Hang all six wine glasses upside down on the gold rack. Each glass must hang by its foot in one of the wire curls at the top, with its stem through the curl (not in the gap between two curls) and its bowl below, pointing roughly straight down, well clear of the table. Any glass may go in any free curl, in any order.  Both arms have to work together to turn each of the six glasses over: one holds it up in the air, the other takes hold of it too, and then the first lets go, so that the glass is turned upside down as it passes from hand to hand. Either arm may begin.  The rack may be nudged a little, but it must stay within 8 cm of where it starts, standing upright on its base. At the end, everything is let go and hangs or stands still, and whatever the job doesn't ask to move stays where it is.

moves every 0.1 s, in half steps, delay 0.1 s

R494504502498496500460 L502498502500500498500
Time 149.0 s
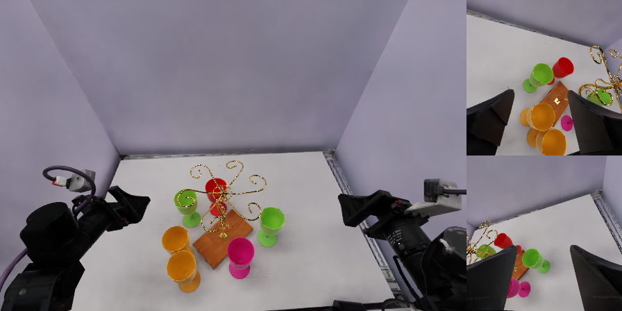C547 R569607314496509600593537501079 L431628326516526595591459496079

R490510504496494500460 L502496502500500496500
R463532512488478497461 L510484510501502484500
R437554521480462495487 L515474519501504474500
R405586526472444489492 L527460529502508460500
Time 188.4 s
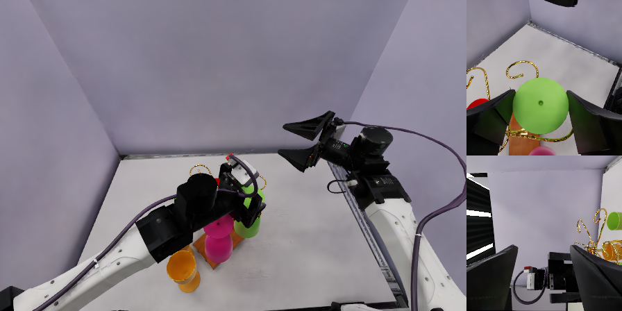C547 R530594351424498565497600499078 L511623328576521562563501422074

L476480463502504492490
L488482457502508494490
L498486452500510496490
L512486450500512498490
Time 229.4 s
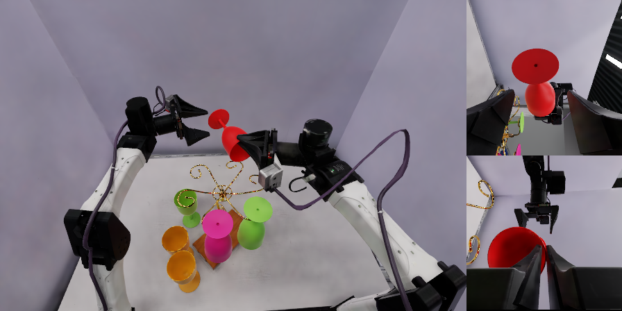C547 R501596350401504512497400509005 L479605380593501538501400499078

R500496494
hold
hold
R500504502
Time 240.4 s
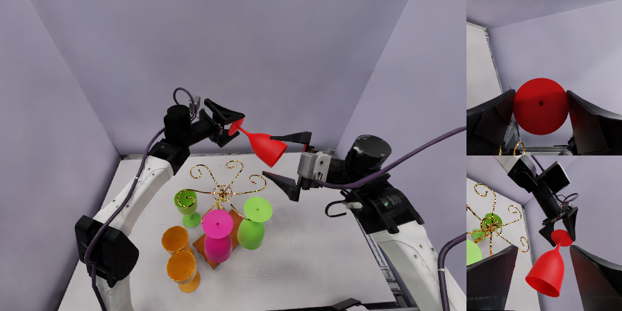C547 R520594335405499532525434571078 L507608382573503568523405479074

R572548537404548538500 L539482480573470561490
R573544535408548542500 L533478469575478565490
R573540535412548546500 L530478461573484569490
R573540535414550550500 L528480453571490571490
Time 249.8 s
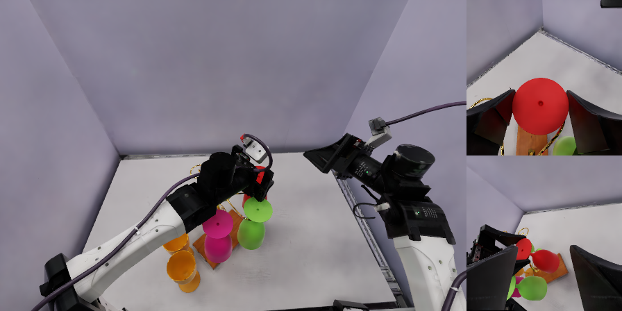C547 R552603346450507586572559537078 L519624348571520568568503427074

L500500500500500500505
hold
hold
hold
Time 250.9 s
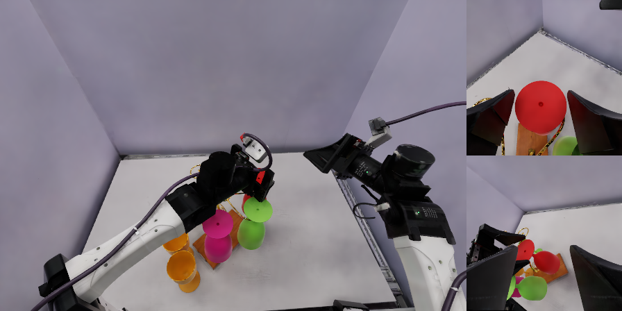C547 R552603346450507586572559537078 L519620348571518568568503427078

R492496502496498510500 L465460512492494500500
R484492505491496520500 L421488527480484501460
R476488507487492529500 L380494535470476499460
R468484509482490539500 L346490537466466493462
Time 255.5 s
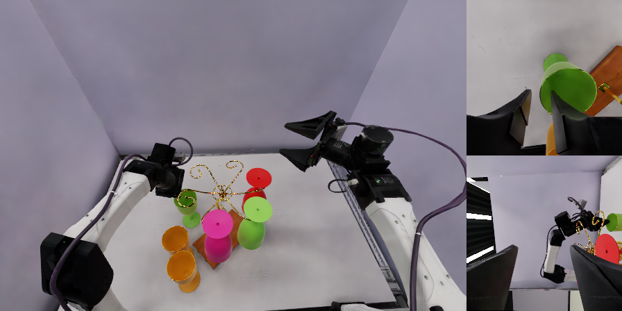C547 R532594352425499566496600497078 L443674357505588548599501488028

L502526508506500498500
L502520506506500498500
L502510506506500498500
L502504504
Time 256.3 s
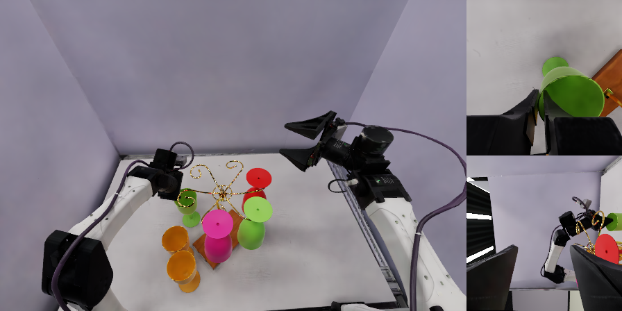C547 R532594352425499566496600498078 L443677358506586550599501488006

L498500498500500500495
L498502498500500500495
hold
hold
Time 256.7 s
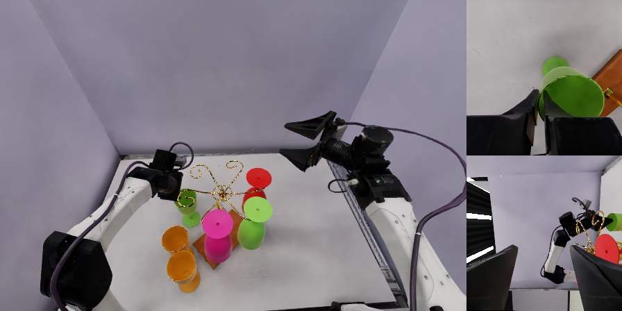C547 R532594352425499566496600498078 L443677358506586551599500488006

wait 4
L500494498
L500486498
L500462498
L500438498
L498418500504498500495
R496500500 L496414502508498498495
R484500503500496500500 L482412495520494495495
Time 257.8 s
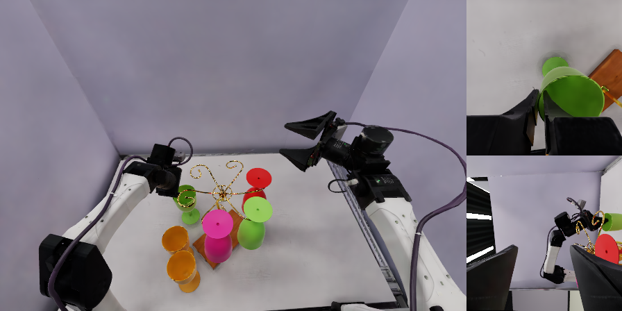C547 R532594352425499566496600498078 L443669358506585552599500488006

R474500505500494500500 L470400493534488490495
R462500508500492500500 L460368494559484485495
R455502512500492500500 L448348500577480479495
R453500512502494500500 L454338508587480476495
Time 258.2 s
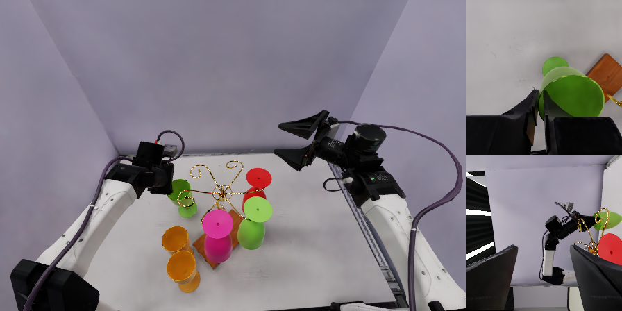C547 R526594352421499562497600497078 L438655354507573568600498492006

R453500514502494500500 L465334516593482474495
R457498514504496500500 L487334519593488470495
R457494516504496500500 L501334516595496468495
R457494516 L522332509594506466495
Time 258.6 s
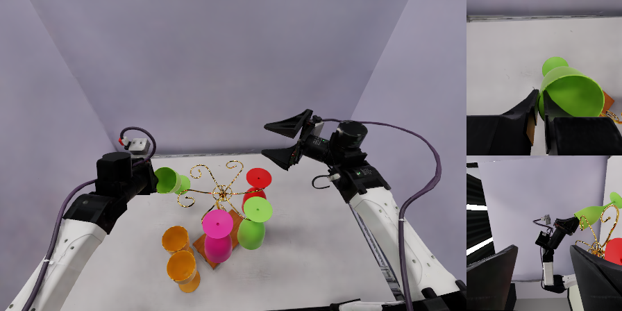C547 R517595353418500557497600495078 L434635353507539592599490497006

R457492516506498502500 L538328500594516466495
R457494514 L561330489591530470495
R457496516504500502500 L577336477591540474495
R457494516504500502500 L594348464587550482495
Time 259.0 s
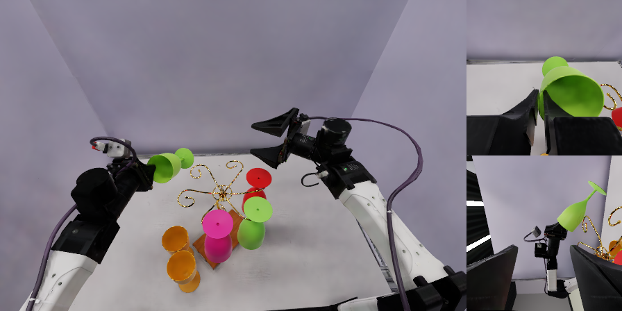C547 R510596354416501554498600495078 L438617352517500599597482484005

R457494518 L604356451587556488495
R461494518506500502500 L603368442582556494495
R463494516506502502500 L597380436578554495495
R475492515506502502500 L577400443564544497495
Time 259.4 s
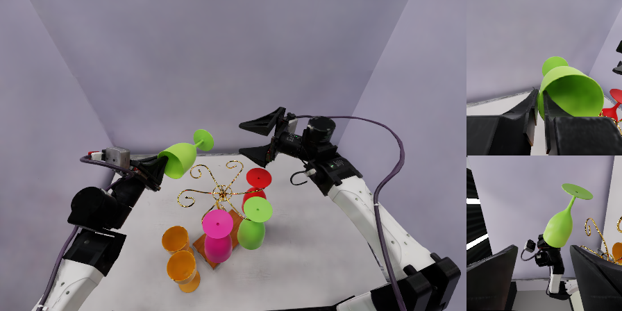C547 R502596355414501551498600495078 L453603347539467586589489455005

R481492513506504502500 L558420453552534498495
R493488512506504502500 L535446470534522499495
R498488510506504502500 L523468483520514499495
R502490508506504502500 L514482495510508498495
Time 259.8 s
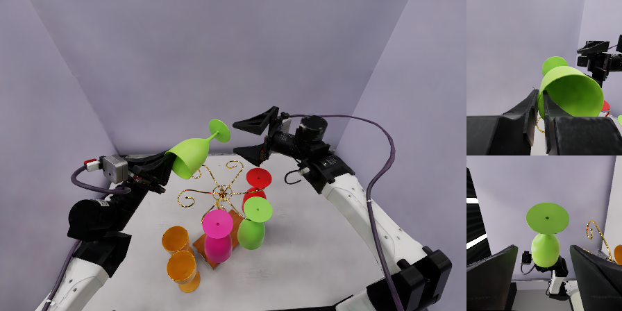C547 R500596356414500551498600495078 L460593341550451571582500442005

R502494508506504502500 L510490500506506498495
R502494506504504502500 L508494504
R502494506 L508498506
R502496506 L506500506
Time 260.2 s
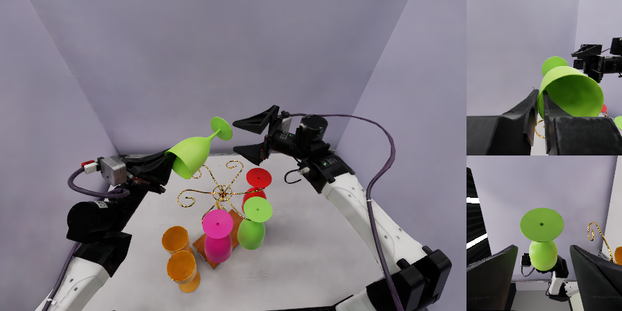C547 R500595356415499552497600497078 L461593341551449569581501441005

R500498504 L504496502
L502494498
L500494496
L500494498
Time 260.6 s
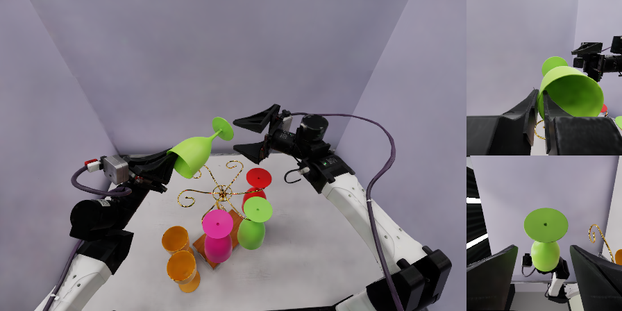C547 R500595357415498553497600498078 L461593341551449569580501441005

R500504500 L500496498
R500504500 L500496498
R500504500 L500496500
R500504500
R498504500
R500504500
R500504500 L502496498
L506496496500502500495
L519496489500506500495
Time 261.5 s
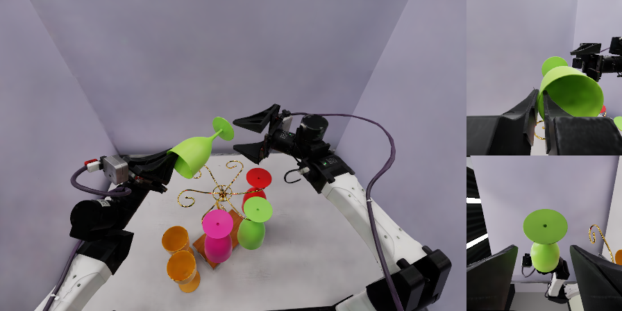C547 R500595357415498553497600498078 L462593341552449569580501440005

L529496485500510500495
L537496480500514500495
L537496478500514500495
L531496481500510500495
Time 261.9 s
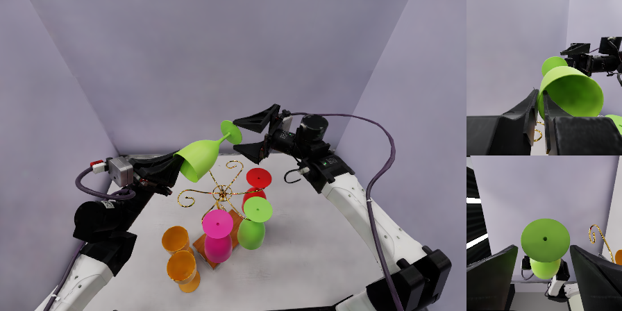C547 R500595357415498553497600498078 L468593338556449565576501435005

L525498483500508500495
L514498491
L504498498
hold
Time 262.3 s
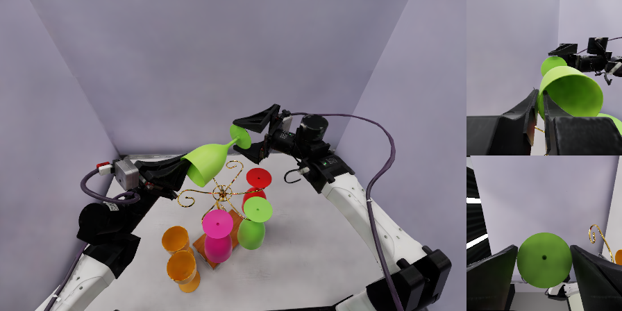C547 R500595357415498553497600498078 L471593336559449562573501431005

L496498502
L496498502
L496498502
R500500500500500500484 L496498502
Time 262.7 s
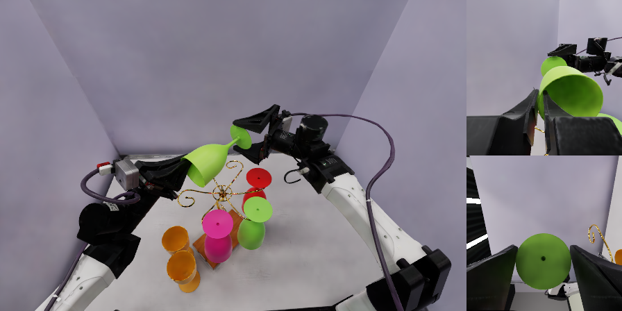C547 R500595357415498553497600498078 L472593336559449562572501431005

R500500500500500500484 L496498502
R500500500500500500488 L496498502
R500500500500500500489 L496498502
R500500500500500500489 L496498502
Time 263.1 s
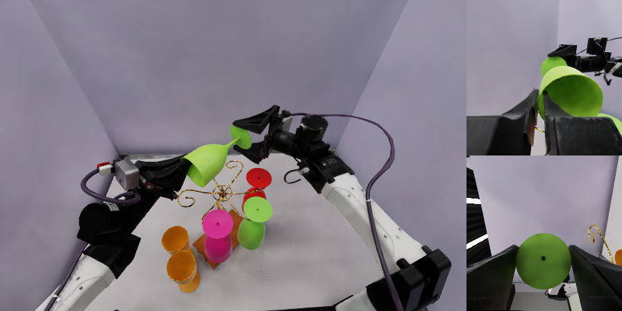C547 R500595357415498553497600497074 L472593336559449562573500431005

L496498502
hold
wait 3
L498498500500500500523
L500498500500500500523
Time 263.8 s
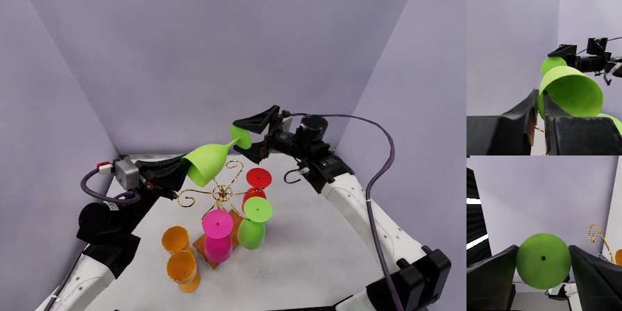C547 R500595357415499553497600497074 L471593336559449563573500431007

L500498498500500500520
L504504498
L506508500
L506510500
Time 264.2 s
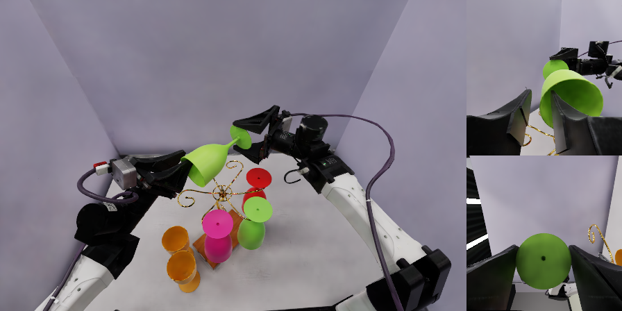C547 R500595357415499553497600497074 L471591336558448563574500432027

L506510500
L504510498
L500508494
L483508477
L468508459
L456510448
L458520450496504502500
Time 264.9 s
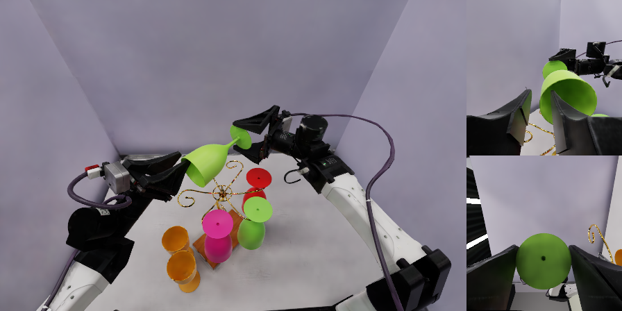C547 R500595357415499553497600497074 L466589330557446562575503433027

R498498510504506500490 L473538475484504503500
R495498520508514500490 L482556497472502503500
R490496544514528499490 L481584515452494504500
R487494565522542497490 L473606523438488503500
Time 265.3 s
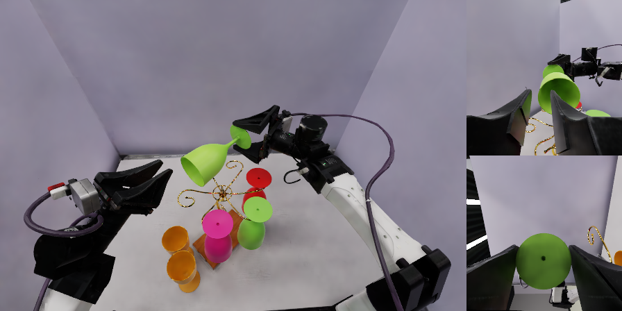C547 R499596359418498558498600500074 L460590323557450565576501435027

R486494583528556495490 L459620522428478503500
R490486594534564494490 L447630526422472503500
R496478594543570488490 L441638523416466504500
R502472592549572482490 L437638517414464506500
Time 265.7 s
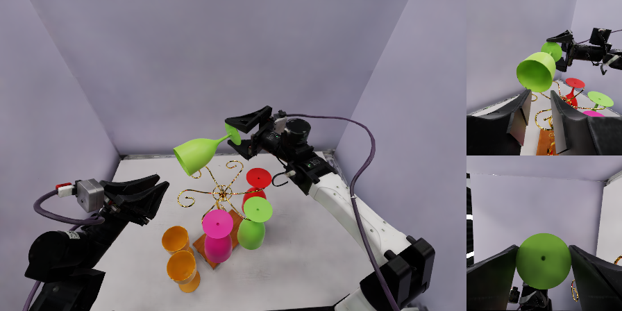C547 R494601369432497573505599509074 L454604324550472582582487445027

R508468584555568468490 L442638507416464508500
R513464575560562457490 L446642502417466510500
R516470557561550443490 L452642498421470515500
R516476543557540432490 L458640498423472517500
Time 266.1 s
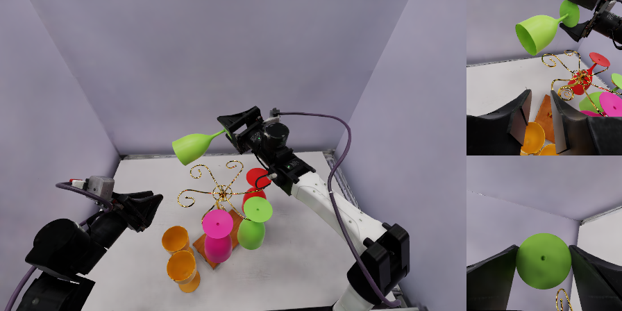C547 R492606381453492588536589527074 L446623324536511593591474468027

R513488527551526422490 L468634501425478519500
R507496516546516418490 L474630499427480521500
R502508502540504414490 L480626495429486525500
R498522492532496409490 L484620491431490529500
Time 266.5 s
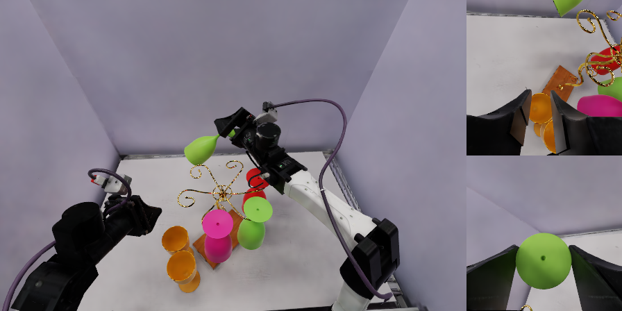C547 R492608383455492589565566538074 L442639324526542587595475484027

R497534480526486407490 L486616489432494535500
R495542472522478407490 L489612487432498539500
R494542466518472415490 L491600486440504541500
R492538462515468425490 L491588486446506540500
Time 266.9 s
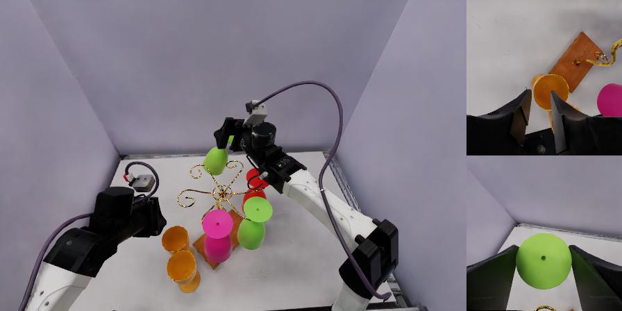C547 R492617381449506586583529547074 L442657323516574566599487491027

R494518466512472446490 L491560486463506532500
R493500472512478464490 L491534488477506523500
R495482480509484480490 L490512492491502514500
R495470484508490492490 L492504496496500508500
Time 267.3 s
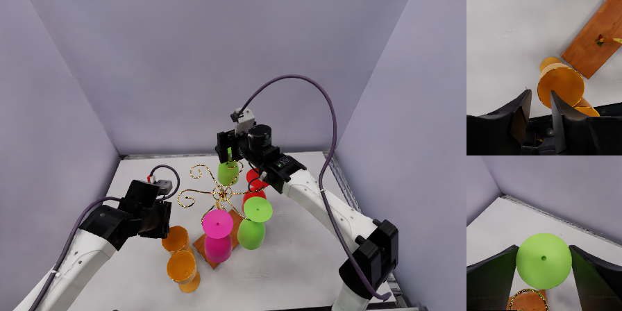C547 R492624378443519580582508556074 L441665321507585551599499488027

R495462488508492498490 L494502500
R494462490508494502490
R494460490508494504490
R494460490508496506490
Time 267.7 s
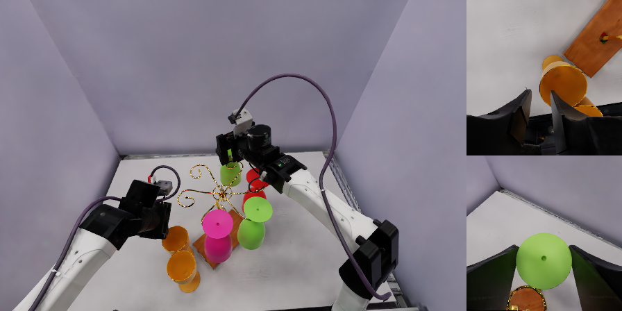C547 R492624378442519579581505558074 L441665321506586551599500488027

R494462490506496506490
R496470492506498504490
R500476494
R502486496
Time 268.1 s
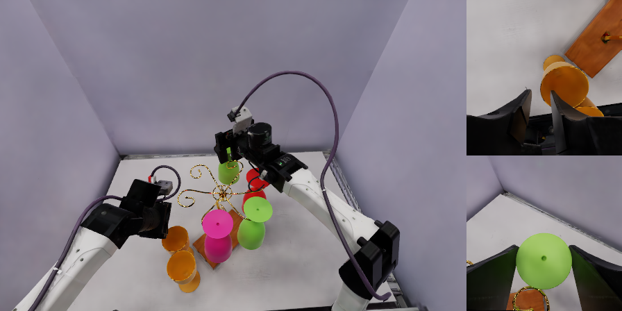C547 R491621377441517579580505559074 L440665321505586550599501489027

R504490496
R504490496
R504490498
R504494498
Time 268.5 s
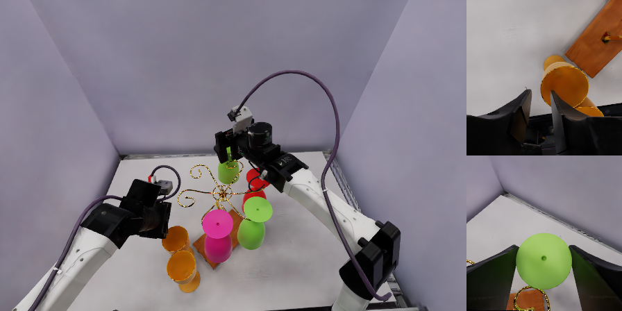C547 R491620377441516579580505560074 L440665321505586550599501489027

hold
R500504502
R500506504
R500506504
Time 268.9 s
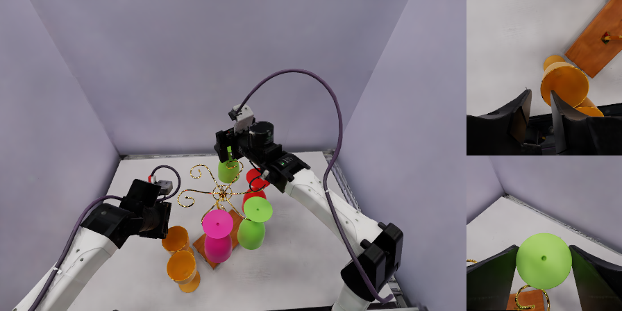C547 R491619376440515579580505560074 L440665321505586550599501489027

R500506502
R500506502
R500506502
R500508502
R500508502
R500508502
R500508502
R500506502
R500506502
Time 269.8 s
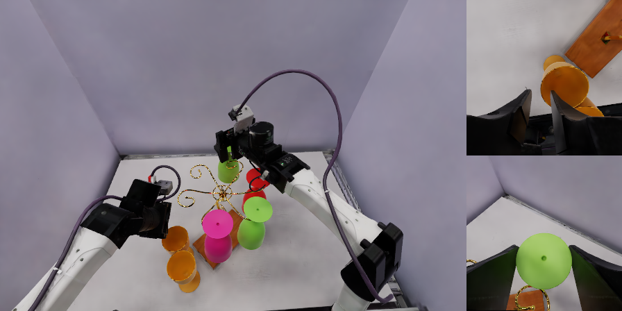C547 R491619376440515579580505560074 L441665321505586550599501489027

R500504502
R496504496498498500490 L502502500
R494502492 L500504500
R487498475500494504490 L500508500
R480496459500492506490 L500514500
R476492443502488508490 L500520500
R477476435506486510490 L500526500
R481466435507488512490 L500532498
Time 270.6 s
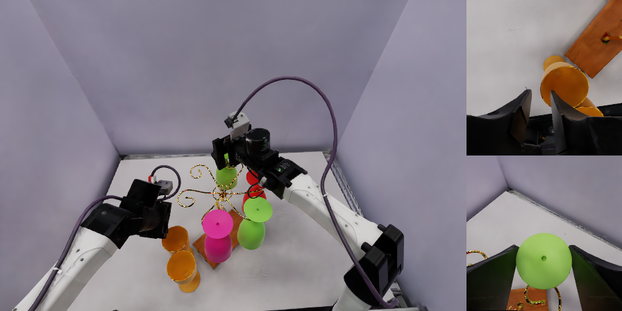C547 R488623369436516575577505564074 L441666321505586550599501489027

R485464437507488512490 L500532498
R493470442505490512490 L500528500
R500480446503492512490 L502526502
R516484455504494510490 L502526502
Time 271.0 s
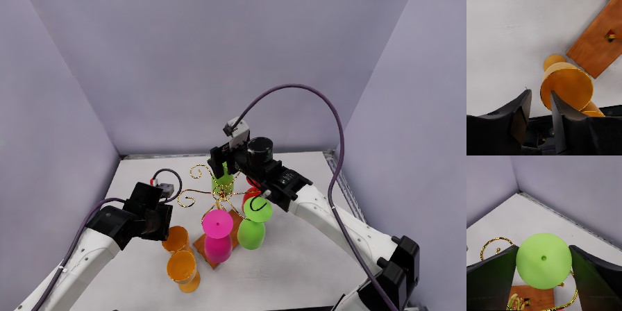C547 R487620361433512573574505567074 L440669321505587549599501489027

R526484461502498510490 L500526500
R533484471502500510490 L500526500
R537484478502502510490 L500526500
R542490492500504508490 L500524500
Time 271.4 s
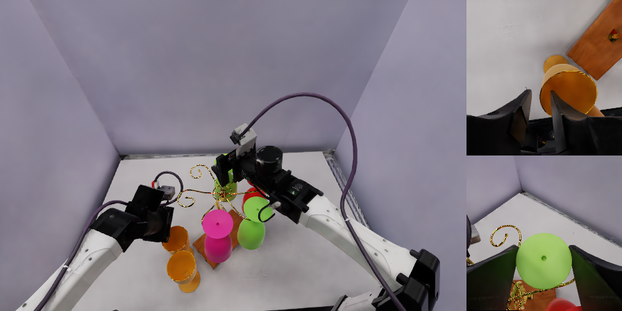C547 R492620355432510573573506568074 L441673321505587549599501488027

R544494502498506506490 L500524500
R543498520496510504490 L500522500
R541500530494510504490 L500522500
R531502531492510502490 L500518500
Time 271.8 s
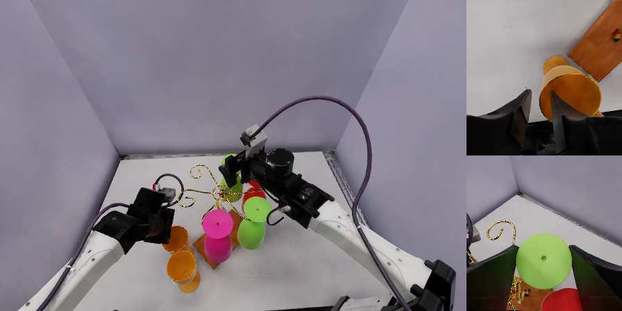C547 R497619356435509576576506565074 L441675321505587549599501488027

R525504531492508502490 L500514500
R515504531490506500490 L500510498504500498472
R507502532490504500490 L500508498502500498472
R495502532490502498490 L498510496502500500484
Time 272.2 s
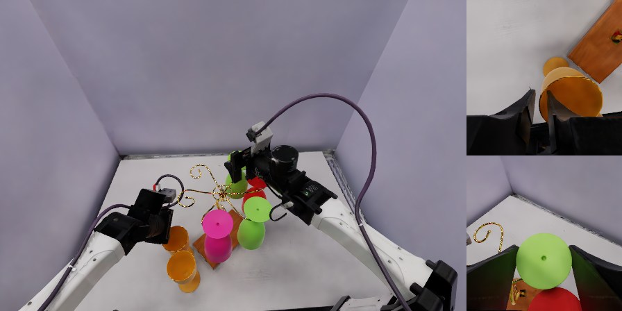C547 R500619360438509578579507562074 L441675321506586551599500488005

R487508527488500495490 L496514494500500502495
R479510523488498495490 L496512496500500502495
R477510519488498493490 L496512496498500502495
R475510517486496493490 L496512498
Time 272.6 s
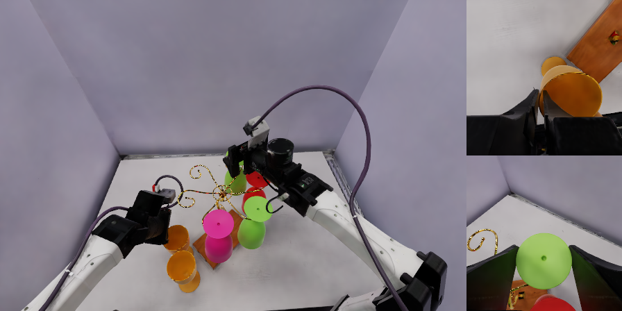C547 R498619363439512578579507561074 L441676321506585552599500488005

R475508513486496493490 L498512498
R476508507486496493490 L498504498
R476510499484494491490 L498496498
R480520497486496493490 L496472496
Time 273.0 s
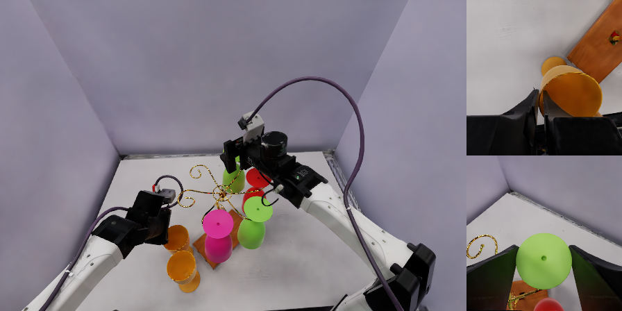C547 R496618365438516577579507561074 L441676321506585552599500488005

R486526497488496495490 L496448496
R490538498490498496490 L496434496
R492548500490498496490 L500424498
R492554500490498496490 L500440496
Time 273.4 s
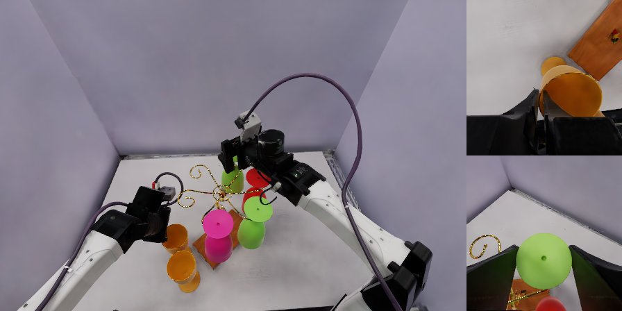C547 R495620365438519576578507562074 L441670321505586550599501488005

R492546500494498498490 L500460494
R492524500 L500474494
R492510500 L502474498
R494498500 L504472502
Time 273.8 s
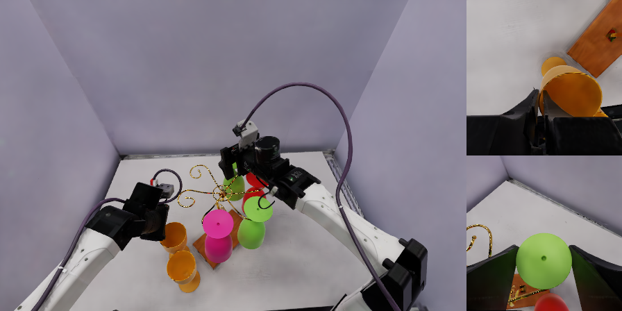C547 R495626365439523576578507562074 L440669320504587548599502488005

R494496500 L504472504504500496495
R494496498 L504474504506500496495
R494498498 L504484502
R496500498 L502494498
